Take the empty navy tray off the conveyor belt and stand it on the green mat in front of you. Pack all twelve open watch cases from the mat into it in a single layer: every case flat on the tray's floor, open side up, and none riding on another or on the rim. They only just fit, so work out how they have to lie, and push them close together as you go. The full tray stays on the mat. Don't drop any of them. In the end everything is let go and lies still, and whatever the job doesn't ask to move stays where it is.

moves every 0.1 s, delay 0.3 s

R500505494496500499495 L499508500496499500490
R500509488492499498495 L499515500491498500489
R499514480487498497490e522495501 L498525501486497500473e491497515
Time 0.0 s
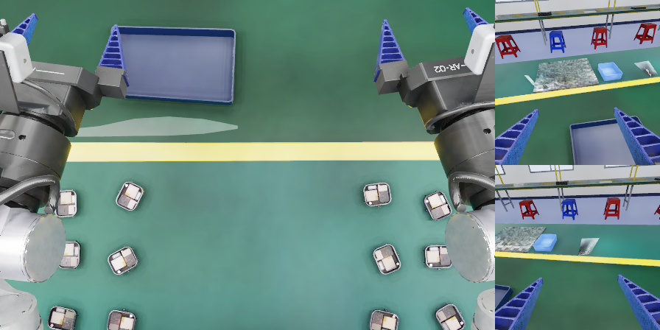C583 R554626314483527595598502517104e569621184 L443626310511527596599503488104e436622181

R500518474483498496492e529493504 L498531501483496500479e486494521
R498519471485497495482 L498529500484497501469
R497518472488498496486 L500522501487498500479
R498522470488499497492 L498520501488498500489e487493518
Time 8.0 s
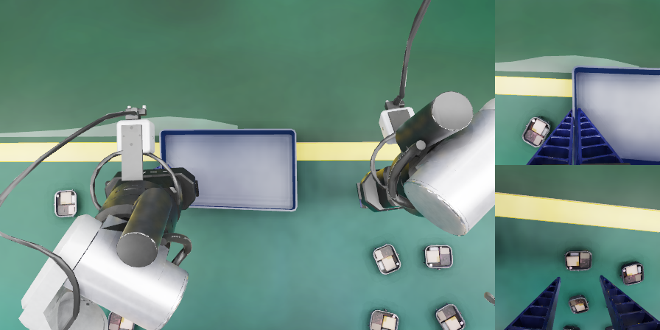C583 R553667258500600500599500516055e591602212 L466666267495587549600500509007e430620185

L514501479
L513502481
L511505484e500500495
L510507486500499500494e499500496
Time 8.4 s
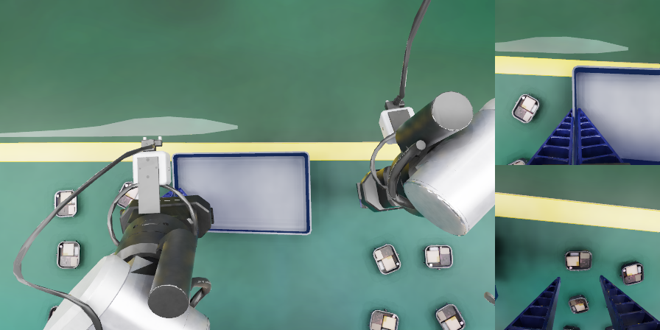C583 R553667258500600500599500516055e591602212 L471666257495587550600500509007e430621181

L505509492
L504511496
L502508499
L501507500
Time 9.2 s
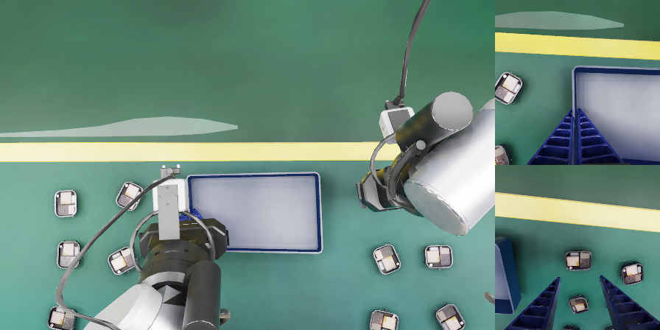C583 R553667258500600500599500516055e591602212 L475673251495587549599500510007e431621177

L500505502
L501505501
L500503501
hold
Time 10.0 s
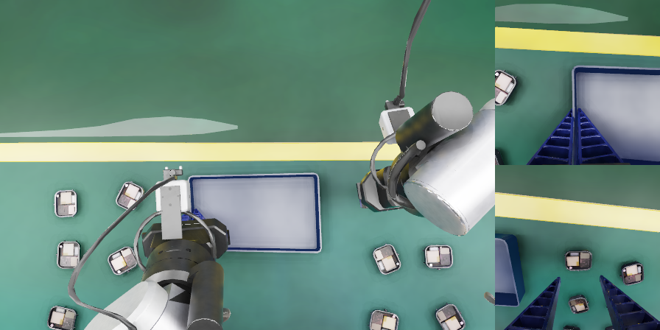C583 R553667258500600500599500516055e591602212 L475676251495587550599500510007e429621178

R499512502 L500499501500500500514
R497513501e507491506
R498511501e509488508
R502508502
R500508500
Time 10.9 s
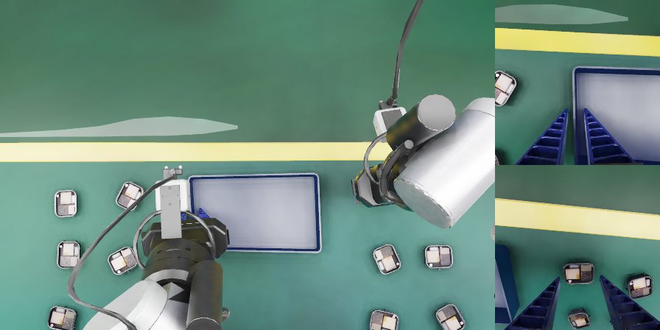C583 R552674259500600500599500515055e593599215 L475675251495587549599500510024e429620178

R500504500
R500502500
R499501500500500500476
R499500500500500501476e504494503
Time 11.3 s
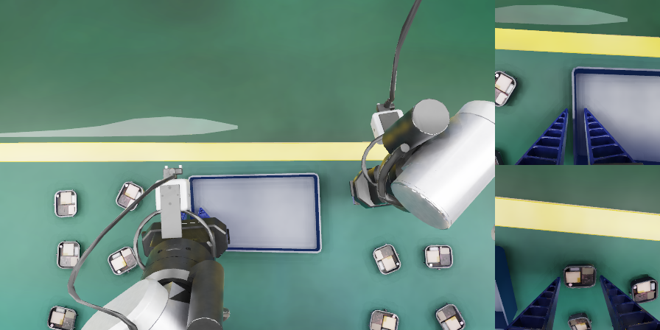C583 R553676259500600500599500515055e593597216 L475675251495587549599500510024e428620179

R499500500500500501486e504494503
R501500500500500499488
R499500499500500500488
R499500499500500500488
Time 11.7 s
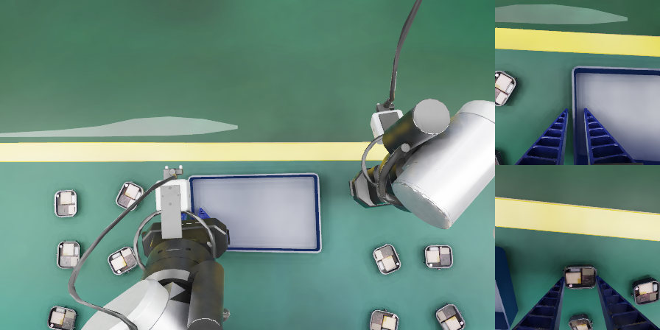C583 R553676259500600500599500515044e594597216 L475675251495587549600500510024e428620179

R499492500 L500496500
R500485499 L500491500
R498475501 L500487501
R495468502501502501490 L500486501
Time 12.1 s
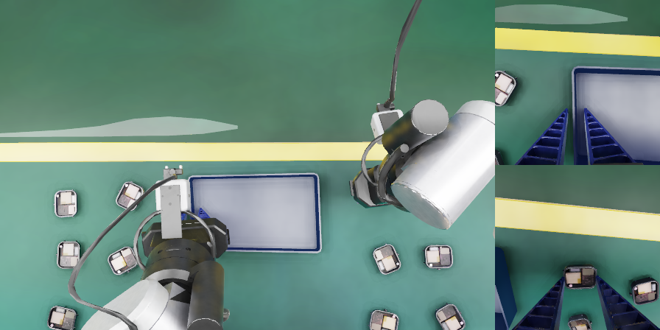C583 R552675258500600499599500515044e594596217 L475675251495587549599500510024e428620179

R481477503501503501490e498486515 L498485501497507500507
R470488502e488490519 L496484502493513500507
R476496500500500500490 L493487505495509500500
R478500500500502500490 L490492506495510500507
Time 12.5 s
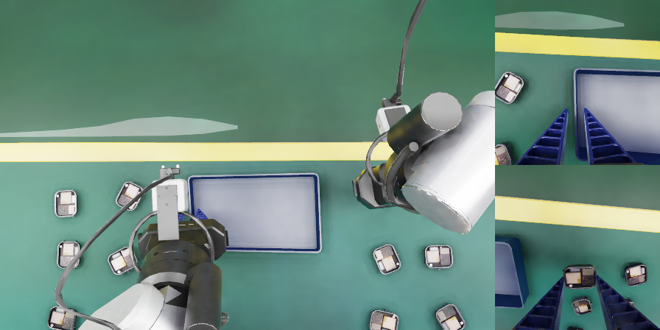C583 R549665259500600500599500512044e594593219 L475670250497588547600500505026e427620181

R474503500500503499490 L485496503491514501506
R469502499500502500490e481495516 L480496507492511501509
R473503500e483492516 L481499507492508500507
R478503501500501499490 L482501506494496499509
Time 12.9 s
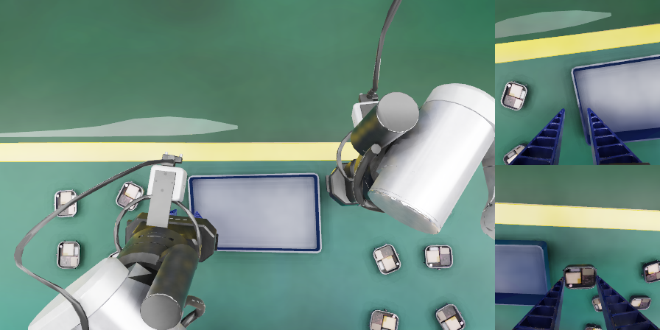C583 R536665259499600500600501509044e588592225 L471667251506594535599500484036e421617188

R478503500500502499490 L483501506496484499506e494495509
R481502500 L487502503496481498507e496496508
R483502500500502500490 L485502504496482499505
R485502500e490492509 L487503503495481498507
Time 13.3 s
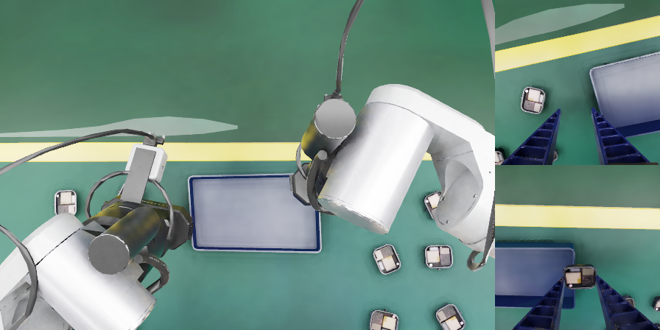C583 R527666259500600500600500507044e581591229 L465667252506596528600497491046e418614191

R487502501e491490510 L490502503495481498505
R489501502500501499490 L490502503496481498500e497496508
R489502500 L490502503496481498500e493493509
R489502500 L488502503496481499500
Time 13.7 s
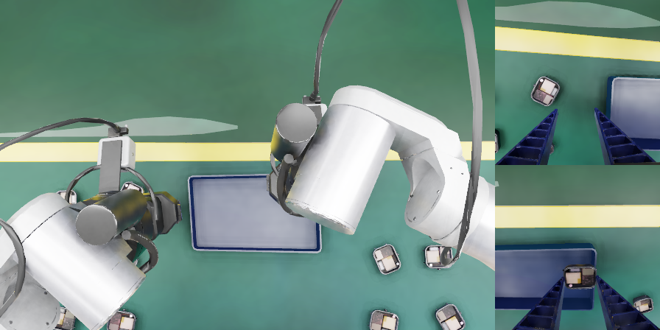C583 R520666259499600500600501506044e576591231 L459667253501598522598495518054e418614193

R491502500500501499490 L491502502496481498500
R495500500 L492502502496481498500e497496507
Re502492505 L492502502495481498500e493493510
Re504491505 L491501503496482498500
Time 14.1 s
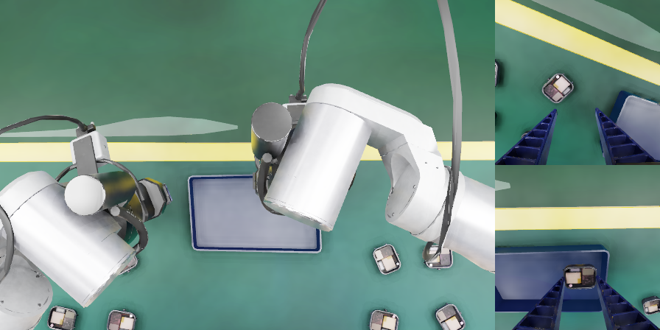C583 R516667258500600500600500504044e572590233 L455668254498599516589494545054e417612196

R502500502 L492502502496481498500
L494502501495481498500
L495502500495481498500e493493508
L495501501496481498500e489490509
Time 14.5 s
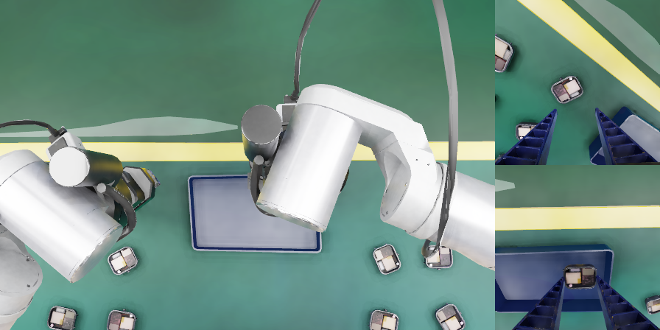C583 R515667258500600500600500504044e571588234 L452669255498600509573495568054e417611199

L492501502496482499500
L495501502497485498500
Re503494503 L496501502497489498500
Re503494503 L498501500498494499500e491493504
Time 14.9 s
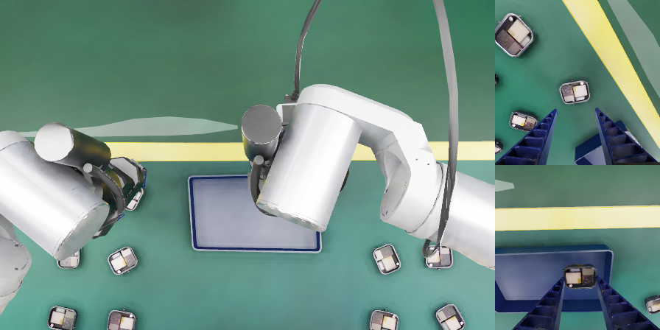C583 R515667258500600500600500504044e571588234 L450669255499600502549499587054e416609201

Le490492504
L498501501
hold
hold
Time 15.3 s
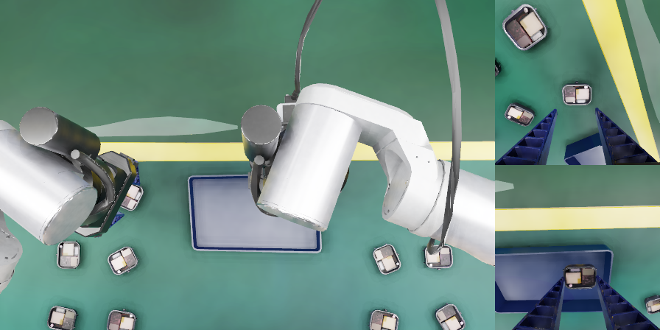C583 R515667259500600500600500504044e572587235 L449669255500600499542501591054e415608202

hold
hold
hold
hold
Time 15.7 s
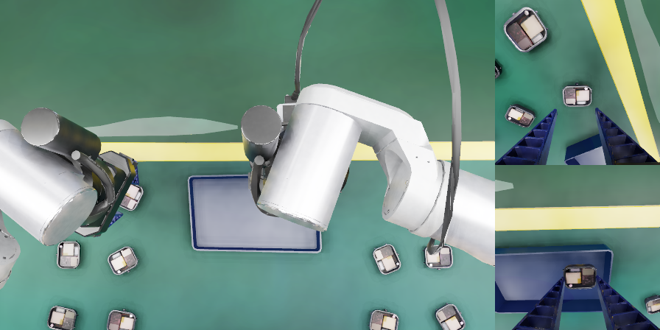C583 R515667258500600500600500504044e572587235 L449669255500600500542500591054e414608202

R501506501500501500490 L499507501
R502511502 L498512503
R502510500 L498510501
R500509498 L499509499e489491503
R499509499 L500510499e487489504
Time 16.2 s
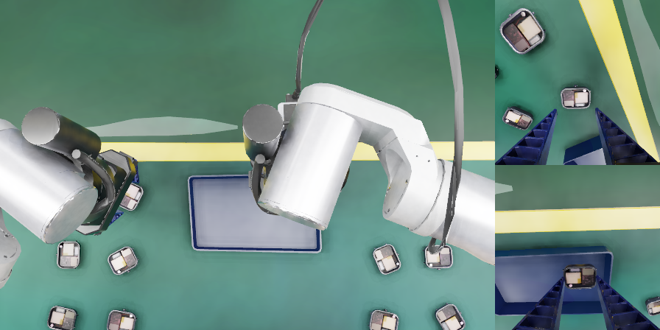C583 R516669259500600500600500503044e571587235 L448672256500600500542500591054e413607202

R499508498 L497507499
R499506499 L500504499
R499507499 L500504500
R500508499 L500504499e492492504
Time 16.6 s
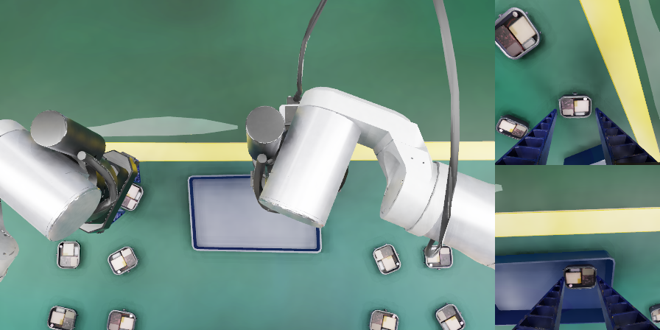C583 R516672259500600500600500502044e571589234 L448675256500600500542500591054e411605203

R499505500 L500503499e490490505
R499501502 L497501500
R499500502500500501506 L500500500500500500478
R499500502 L500500500500500500478
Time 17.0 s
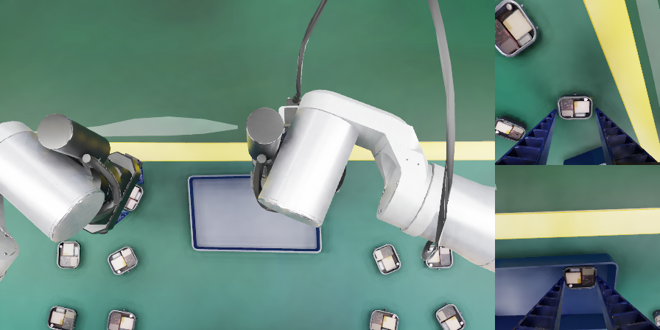C583 R516674259500600500600500503044e570589234 L448676256500600500542500591054e410604204

R499499501500500500514 L500500500500500500487
L500500500500500500489e493492504
R499499500500500500496 L500500500500500500489e493492504
R499499500500500500491 L498500500500500501489
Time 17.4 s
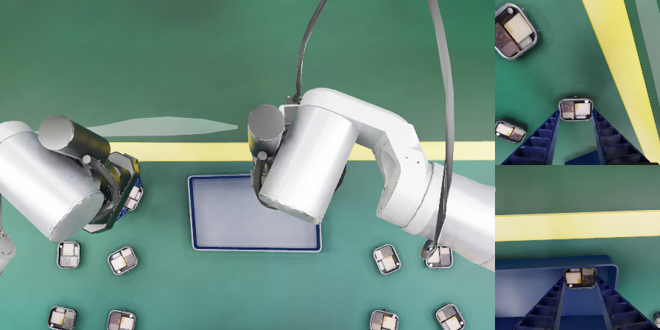C583 R516675260500600500600500503048e570589234 L448676256500600500542500591044e409603205

R499499500500500500495 L500500500
hold
hold
hold
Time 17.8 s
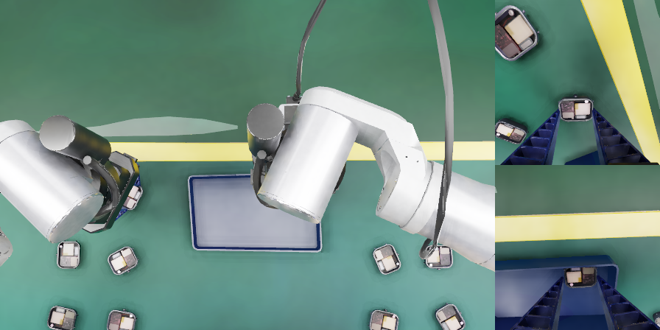C583 R516674260500600500600500503046e570589234 L448676256500600500542500591044e408601205

R500493500 L500492500
R500485500 L500485500
R506479496501507501500 L502475501501506500490
R513477492501514501500 L504469501501511500490
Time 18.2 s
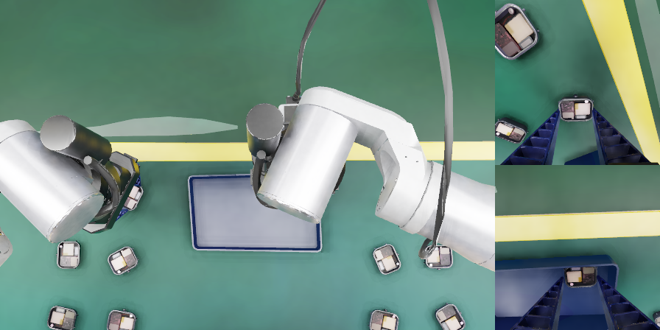C583 R516673260501600499600499502046e572588234 L448675255500600499542501591044e407600206

R520487485500514500500 L519477503501513499490e499483519
R522496482500512500500 L531489503501514499490e508487524
R526500480499512500500 L536494502500514500490
R516500489500507501500 L523497501500508500490
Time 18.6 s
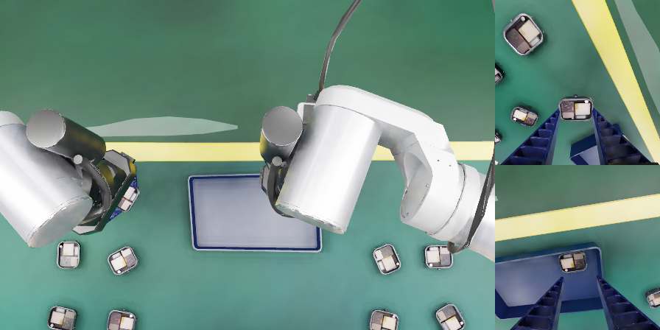C583 R521666257500600501599500486046e578587233 L451666256500600500552500585044e407597210

R515501488500508500506 L522500501500509500490
R520502484500513500506 L529503500500514501490e517493520
R521503485499512500500 L531502501500513500490e517491521
R520503485500513501500 L528502502500514501490
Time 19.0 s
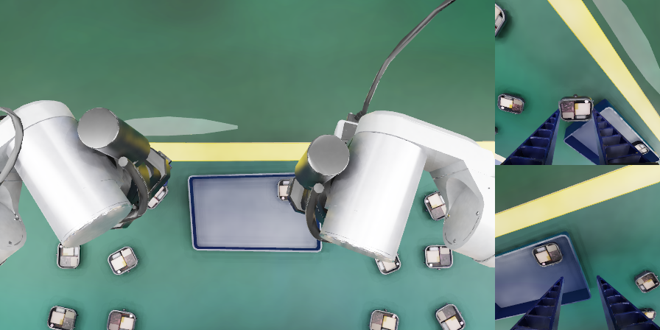C583 R528666251500600501596500472049e588588228 L462665256500600500565500576044e412595217

R522502483500517501500 L532503501500518500490
R516502487500511500500e517496489 L523501500500512500490
R512501490500511500500 L519501501500511500490
R516502487500516500500 L524502502500517501490e519490515
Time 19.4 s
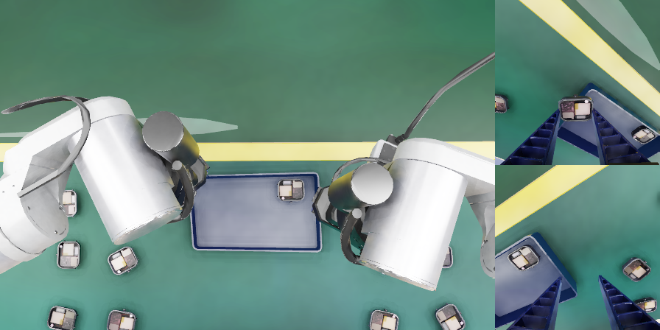C583 R538667245500600500587500451052e596588222 L476666257500600500581500559044e419593224

R521503485500519500500 L529502501501520500490e522489517
R518502486500518501500 L524502502501519500490
R515502488500518501500 L522502500500516500490
R514502488500519500500 L521501501500513500490
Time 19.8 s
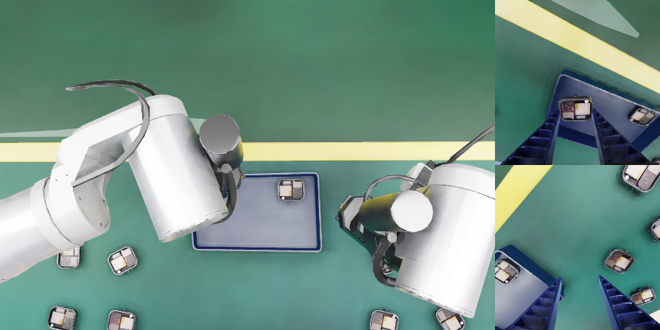C583 R545668241500600500574500433052e604586216 L485666257500600500592500540044e428592229

R513501489499516500500 L519502501500511500490
R512501490499512500500 L517502501500509500490
R510501492500510500500 L515501501500507501490
R508501493500507501500 L513501500500506501490e514493506
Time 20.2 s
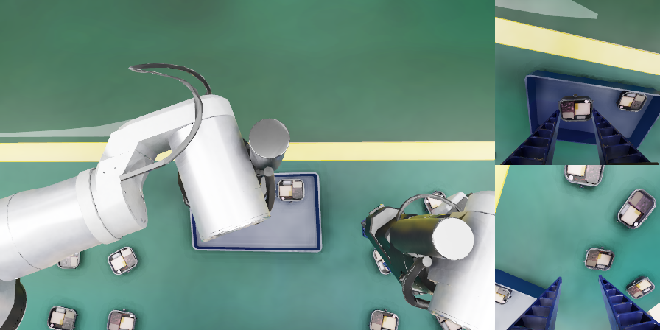C583 R551668236500600500554500416052e610585209 L494667258501600500598499520044e435590232

R505501496500504501500 L508501500500504500490e508493505
R505500496500503500500e503502492 L506500501500504500490
R504500496500504500500e503502491 L507500500500504500490
R505501495500504500500 L508500500500504500490
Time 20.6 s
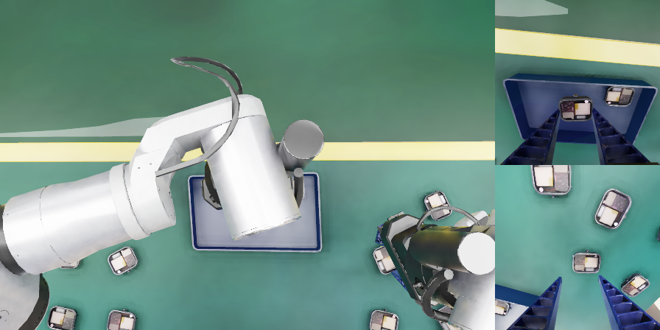C583 R555669234500600500544500410052e613584204 L499667258500600500599500511044e441589234

R503500497 L507501500500504500490
L508501500500504500490
L507501500500503500490
L503500500
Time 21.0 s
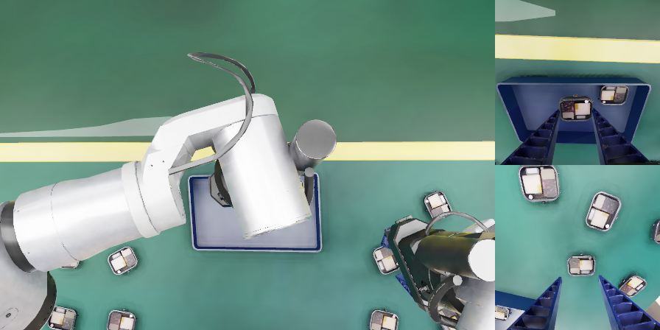C583 R556669232500600500540500409052e614584202 L502668258500600500600500506044e443588235

hold
hold
hold
R499508499 L501506499
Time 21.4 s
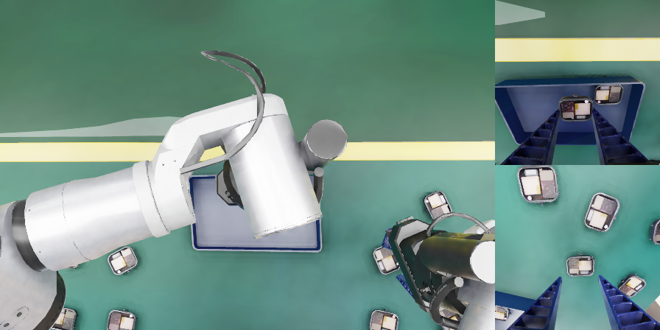C583 R556669232500600500540500409052e614584202 L503668258500600500600500504044e445588235

R499515499 L501513499
R500517497 L500515499
R501514497 L499513499
R501511498 L500510499
R500508498 L500508499
R500505499 L503504501
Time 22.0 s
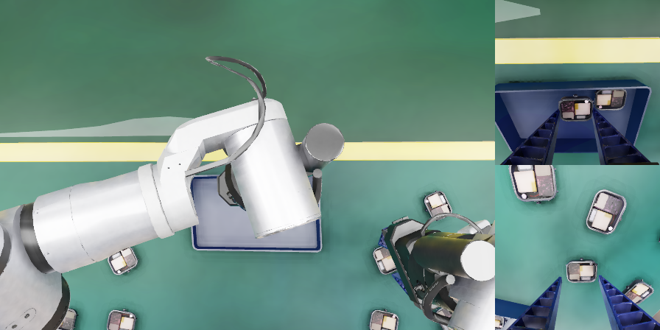C583 R556674233500600501540501408052e613586201 L503672258500600500600500504044e446589234

R500503499 L505501503
R501502499499499500479 L508500503
R500501499499499500479 L509500502
R500501499500500500488 L509500501
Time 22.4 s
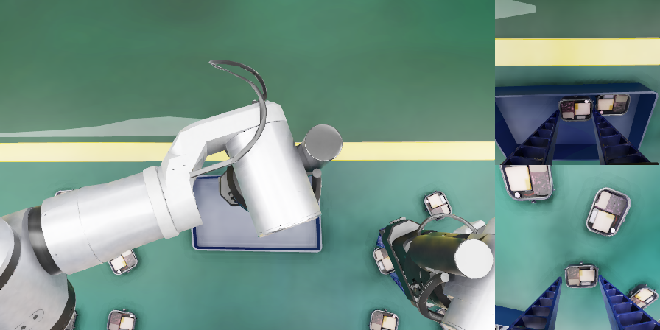C583 R556676232500600501540501408052e613587201 L504674258500600500600500504044e448590233

R500501499500500500488 L507499501
R500501499500500500488 L507499501
L507500501
L505500501500501500507e505494503
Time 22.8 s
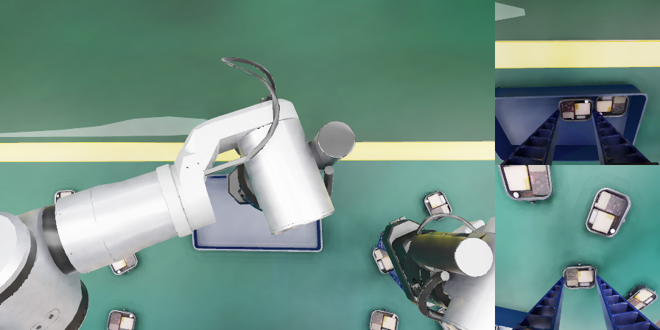C583 R556676232500600500540500409044e613587201 L507674259500600500600500504044e451590234

L503500501e502493504
L501500501
L498500500
L498500500500499500514
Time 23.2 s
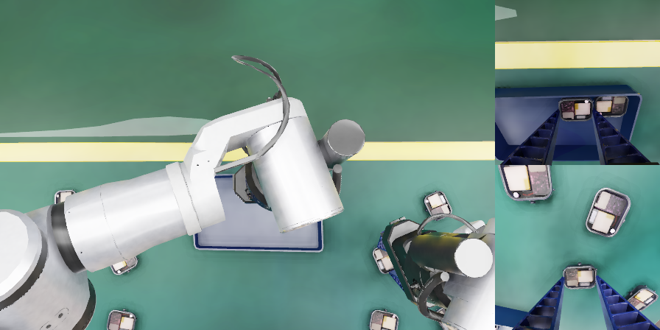C583 R556676232500600500540500409044e613587201 L509674259500600500600500503044e452589234

hold
hold
L500500500500500500492
L500500500500500500491
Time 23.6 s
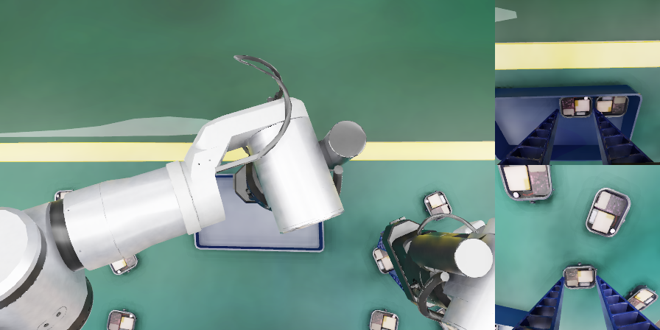C583 R556676232500600500540500409044e613587201 L509674259500600500600500503056e452588235

L500500500500500500494
hold
hold
R500493499 L500493500
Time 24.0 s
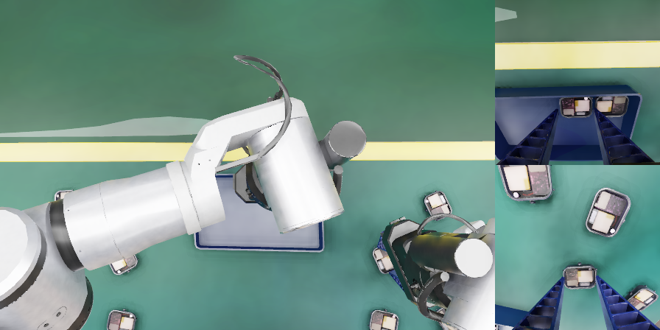C583 R556676232500600500540500409044e613587201 L509674259500600500600500503049e452588235

R500486499 L500485500
R498475502500492500490 L493479497500498499500
R496468504501484500490 L485478493500496499500
R486477510501484500490 L475487488500495500500
R478489512501487500490 L472496485500495500500
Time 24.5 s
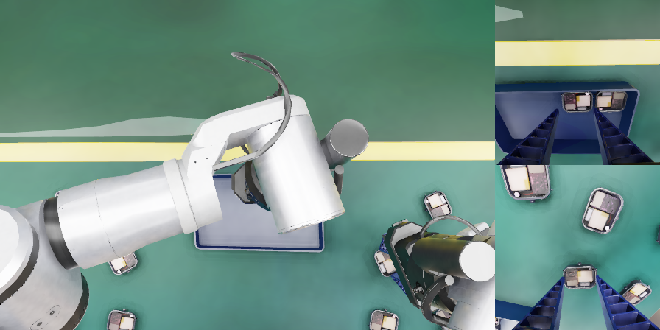C583 R556671231500600499544499410044e613586202 L507669258500600500600500505049e448587235

R473495511500487500490 L468500483500494500500
R484498507500491500490 L480499489500497500500
R485500508500491500490 L480500489500497500504
R482502508499488499490 L474501487500494499500
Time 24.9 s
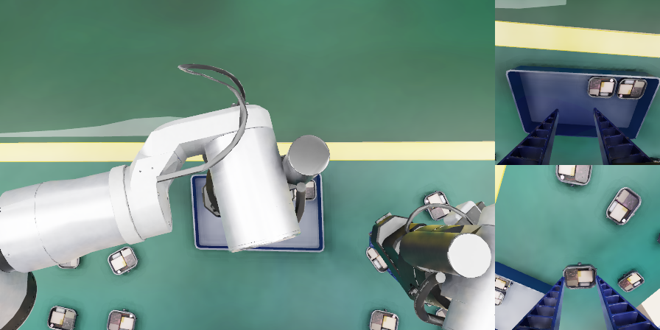C583 R548664235500600500562500421044e609585209 L495666253500600500599500514049e436586234

R477501510500487500490 L468503485500493500500
R478502510500486500490 L470502484500494500500
R479503510500484500490 L470501484500494499500
R484502508500488500490 L477501488500496499500
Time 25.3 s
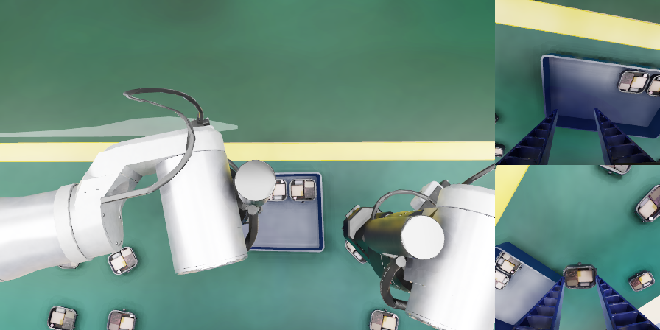C583 R540665239500600500573501432044e602588216 L484667248499600500598501522052e424586230

R484502507499487499490 L477501488500496500500
R480502508499482499490 L473501486501494500500
R479502510500480500490 L470502486501494500500
R483502509500481499490e480493517 L475502486500495499500
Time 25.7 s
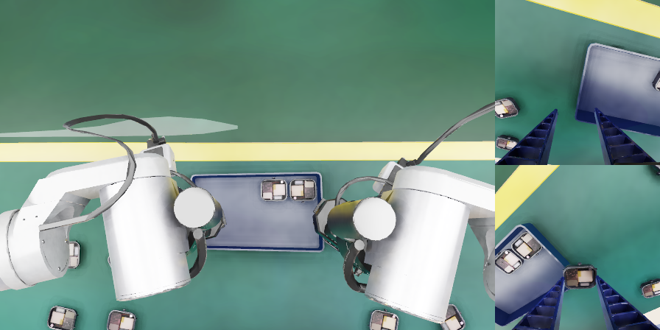C583 R532666242500600500586500448044e594589222 L474667242500600499596500529052e412586224

R484502507500481499490e482492516 L478501488500495499500
R485502508500480500490 L479501489500495500500
R487502506500484500490 L482501491500496500500
R488501506500487500490 L483501492500497500500
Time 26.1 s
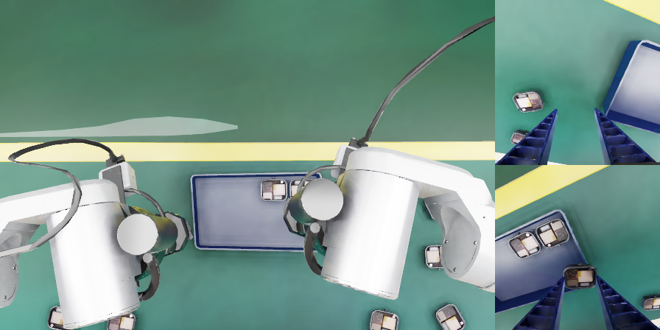C583 R524666245500600500597500475044e586589228 L462668237500600500593500538052e402583218

R488501505500490500490 L485501493500497500500e487498484
R490501505500492500490 L486501493501497500500e488498485
R491501504500493500490 L487501494500497499500
R492501504500494500490 L489500495
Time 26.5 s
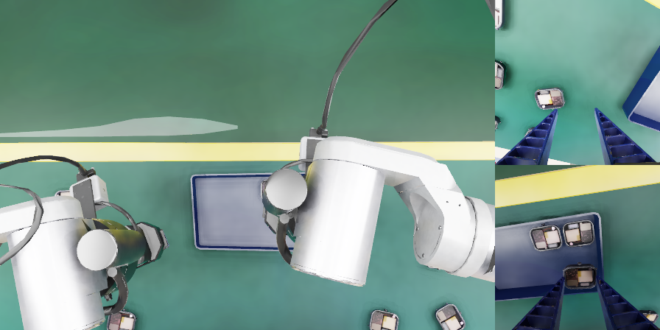C583 R519667248500600500600500495044e580588232 L454669233500600499590501543052e396581212

R495501502500496500490 L494500497
L496500497501499500500
L495500498
L494500498500499500500
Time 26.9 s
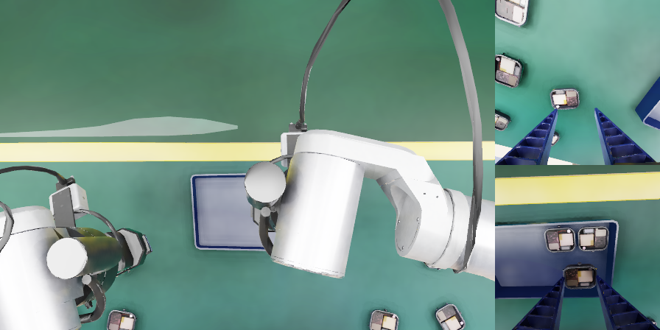C583 R516667249499600501600500503044e576587233 L450669231500600500589500546052e392579208

Re498495503 L495500498
Re499495503 L495500497500498500500
R502499501 L496500498
R501500500
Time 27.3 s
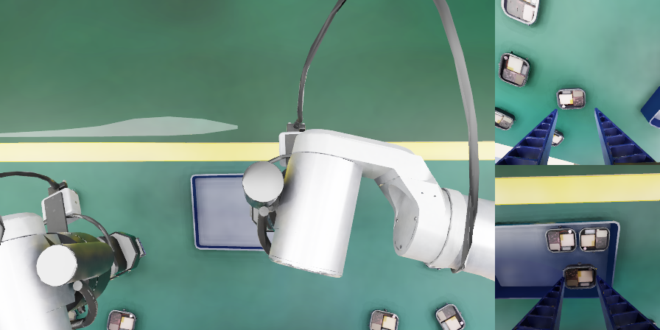C583 R515668249499600500600501504044e576587234 L447669230500600500588500547052e391578206

hold
hold
hold
R503501501499502500490 L500507500
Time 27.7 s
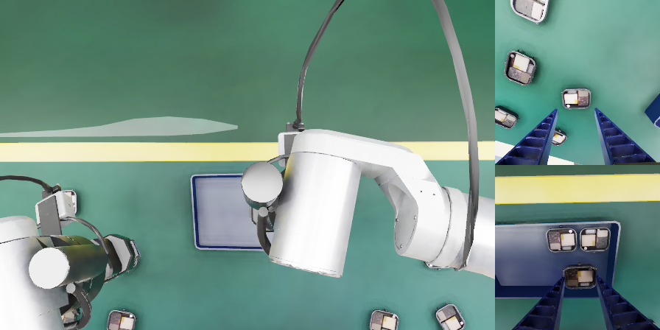C583 R516667249500600500600500504044e576586234 L446669229500600500588500548052e390578205

R507502502499504500490 L500514499500499500500
R506507503 L500516497
R501510501 L500513498
R500511499 L500510499
R500511498 L500507499
R500508499 L500504499
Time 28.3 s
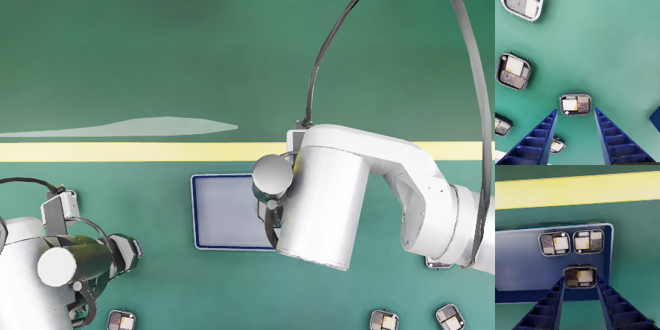C583 R518670250500600500600500500044e577587233 L446674229500600500587500549052e391580205

R499507499 L500502499
R499507499
R500508499 L500502500
R500505502 L500502500500500500480
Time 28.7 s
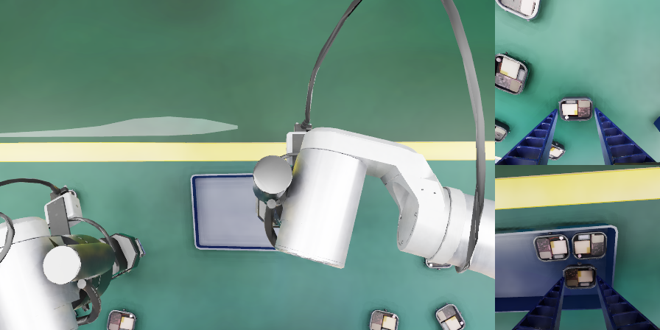C583 R518673250500600500600500500044e577588233 L446676229500600500587500549052e391581204

R499501505 L500500499500500500480
R498499504500499500506 L500500499500500500488
R498499503 L500500499500500500489
R499499501500500500514 L500500500500500500489
